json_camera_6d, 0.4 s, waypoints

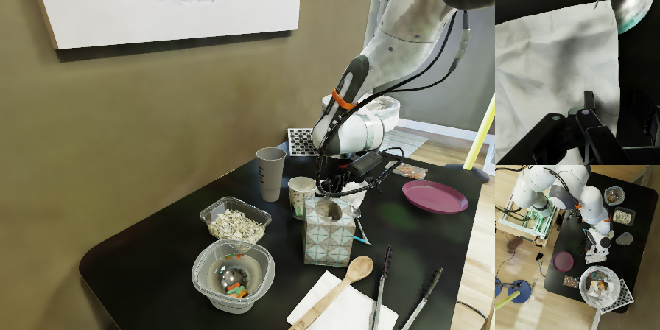R 292 116 916, 4 89 46, -74 34 -59, 40. Camera 553, -3 -89 -46
{"arm": {"position": [0.292, 0.116, 0.916], "rotation": [0.675, 0.314, -0.667, -0.737, 0.337, -0.587], "gripper": 0.040}}

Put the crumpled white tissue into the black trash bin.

{"arm": {"position": [0.291, 0.119, 0.922], "rotation": [0.687, 0.314, -0.655, -0.726, 0.340, -0.598], "gripper": 0.036}}
